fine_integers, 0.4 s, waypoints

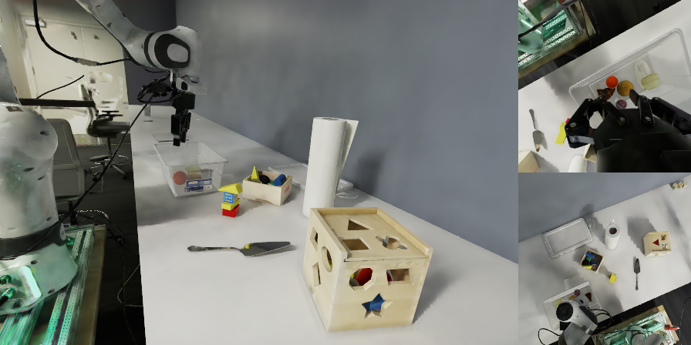R 358 261 162, -11 5 -99, 44 90 -1, 61. Camera 210 -636 350, 43 85 -31, 90 -44 5
35845,26071,16194,-6853,-29456,-331,6083

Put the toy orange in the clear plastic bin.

36063,26145,16245,-6816,-29441,-360,6041
